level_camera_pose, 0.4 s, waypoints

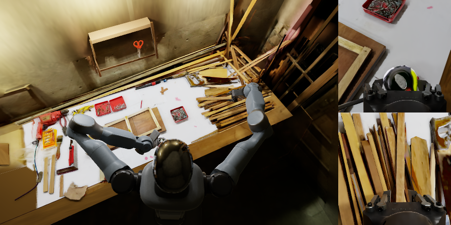R 455 1266 815, -24 89 39, -7 -42 91, 37. L -54 1306 468, 29 88 36, 77 0 -64, 72. Camera 1345, 0 88 48, 100 0 0
R614816454476589539493458591037 L486826367529588536577500436072

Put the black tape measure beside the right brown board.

R614816454476589539493458591036 L486831367529589535577500436086
